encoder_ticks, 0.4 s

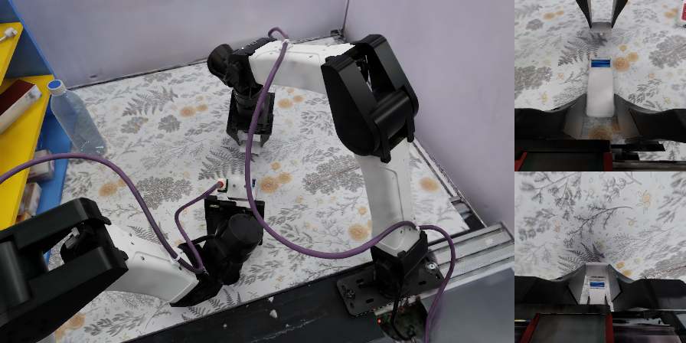R joints 23 118 91 -50 13 47, 390 -149 52, 29 -13 -95, -42 -91 0, 46. L joints -74 113 44 39 -45 -23, 227 -72 24, 85 -38 -35, -41 -91 1, 54. Camera -137 3 702, 55 -17 -82, -31 -95 0
2314,3388,3082,1475,2195,2585,46,1205,3331,2544,2493,1537,1789,54

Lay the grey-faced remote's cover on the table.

2315,3401,3049,1520,2196,2588,38,1205,3331,2544,2493,1537,1789,40
